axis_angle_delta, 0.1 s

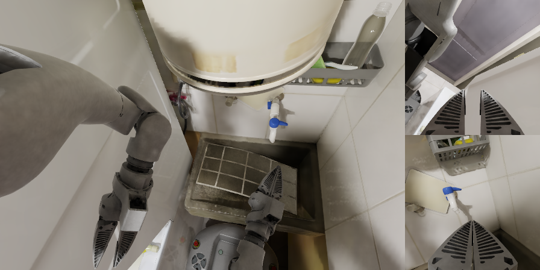R 534 -120 266, 98 -17 -10, -19 -94 -30, 0. L 136 250 442, -80 21 -56, -27 71 65, 34. Camera 196 -46 978, 50 27 -83, 28 -95 -14

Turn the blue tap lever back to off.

right position: 1.6 -1.0 3.5; rotation: -0.99 -0.13 0.11 14.6
left position: 0.0 0.0 0.0; rotation: 0.40 -0.91 0.10 0.1; gripper: 3.4
